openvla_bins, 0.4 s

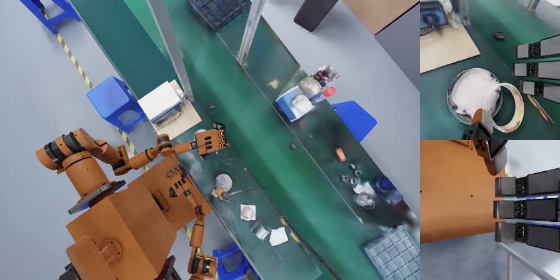R -261 290 1314, -7 26 96, -27 92 -27, 14, tips -134 -60 124, -112 -76 118, -91 -103 116, -69 -128 104. L -13 2 1118, -43 -19 89, 50 -86 6, 69, tips -131 52 135, -172 141 123, -135 158 128, -110 183 116. Camera 1168, -1 -9 -100

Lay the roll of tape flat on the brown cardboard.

128 128 128 128 128 128 30 128 128 128 128 128 128 128 128 128 128 128 128 134 132 112 127 128 127 144 128 128 128 128 128 128 128 128 128 127 129 128
